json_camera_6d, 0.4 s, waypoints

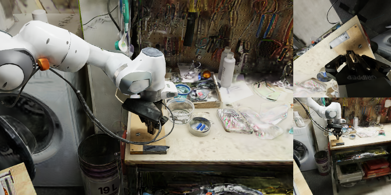R 20 126 1267, 1 80 61, -82 -34 46, 16. Camera 913, 0 -80 -60
{"arm": {"position": [0.020, 0.126, 1.267], "rotation": [-0.567, 0.502, -0.653, -0.824, -0.337, 0.455], "gripper": 0.016}}

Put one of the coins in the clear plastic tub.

{"arm": {"position": [0.132, 0.012, 1.330], "rotation": [-0.610, 0.466, -0.641, -0.792, -0.370, 0.485], "gripper": 0.000}}
